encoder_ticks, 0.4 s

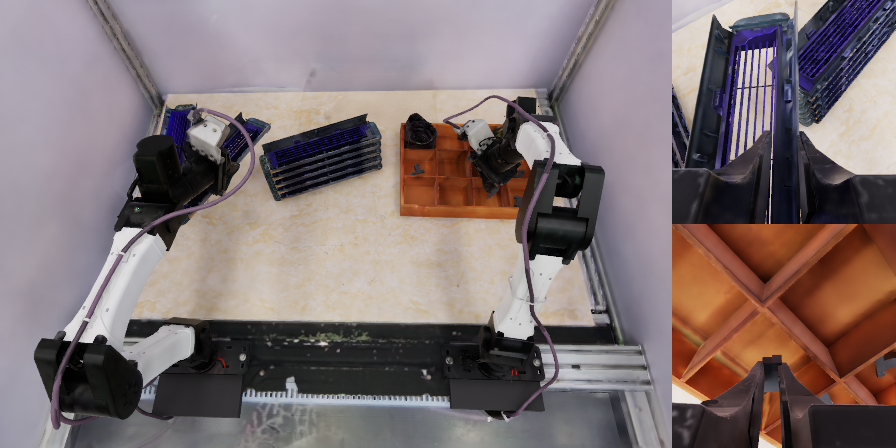R joints -7 113 86 -48 -15 -50, 409 -342 58, 26 24 -94, 70 -72 1, 11. L joints -5 59 50 -12 20 15, 341 229 248, 84 -41 -36, -48 -87 -12, 18. Camera -184 -40 956, 48 6 -88, 3 -100 -6
1963,3336,3025,1500,1875,1475,11,1995,2718,2612,1907,2273,2223,18

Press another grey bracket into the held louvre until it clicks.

1984,3284,3093,1397,1883,1516,5,1947,2655,2606,1865,2389,2288,0
